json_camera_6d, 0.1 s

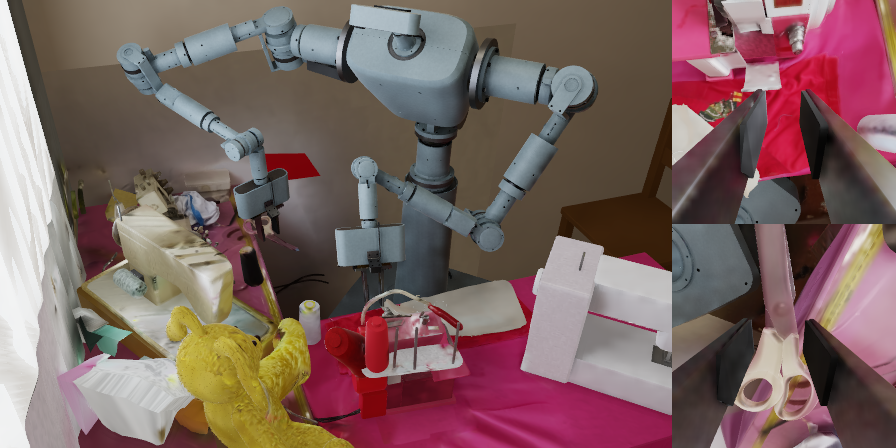R -191 23 1857, 6 79 61, -78 41 -46, 41. L 89 178 1524, 7 99 13, -99 8 -10, 26. Camera 1132, 0 -83 -56
{"right": {"position": [-0.191, 0.023, 1.857], "rotation": [0.617, 0.451, -0.645, -0.785, 0.410, -0.464], "gripper": 0.041}, "left": {"position": [0.089, 0.178, 1.524], "rotation": [0.111, 0.122, -0.986, -0.992, 0.080, -0.102], "gripper": 0.026}}

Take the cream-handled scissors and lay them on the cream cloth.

{"right": {"position": [-0.140, 0.035, 1.824], "rotation": [0.546, 0.418, -0.726, -0.833, 0.364, -0.417], "gripper": 0.027}, "left": {"position": [0.070, 0.157, 1.522], "rotation": [0.108, 0.375, -0.921, -0.994, 0.039, -0.101], "gripper": 0.031}}
